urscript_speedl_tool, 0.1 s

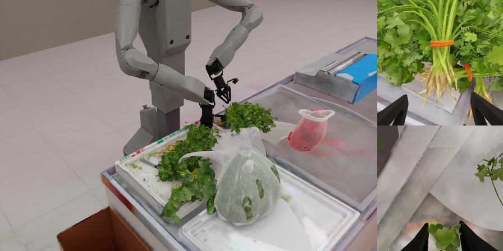R 102 1067 1495, 2 99 -17, -18 -16 -97, 35. L 233 981 1693, 44 80 -39, -31 -28 -91, 68. Base. Camera 1082, 0 56 83, 100 0 0

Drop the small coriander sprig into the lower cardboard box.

speedl(in_tool([-0.004, -0.002, 0.003, 0.05, -0.02, -0.04]), a=5) # right
rq_move(178) # right
speedl(in_tool([0.000, 0.000, 0.000, 0.00, 0.00, 0.00]), a=5) # left
rq_move(63) # left
set_base([0.000, 0.000, 0.00])
